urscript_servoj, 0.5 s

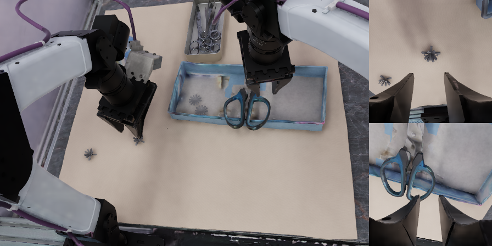R joints 47 133 125 -64 6 31, 333 63 102, 26 16 -95, 29 -95 -8, 28. L joints 4 87 53 -48 -1 16, 239 333 55, 11 2 -99, -21 -98 -5, 39. Camera -82 -29 703, 45 32 -84, 24 -94 -23
servoj([0.8254, 2.3176, 2.1859, -1.1257, 0.1021, 0.5377]) # right
rq_move(172) # right
servoj([0.0700, 1.5169, 0.9335, -0.8406, -0.0186, 0.2876]) # left
rq_move(141) # left

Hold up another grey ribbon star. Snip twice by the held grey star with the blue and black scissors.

servoj([0.8329, 2.3679, 2.1997, -1.1439, 0.1220, 0.5528]) # right
servoj([0.0679, 1.5908, 0.9475, -0.7947, -0.0097, 0.3292]) # left
rq_move(137) # left
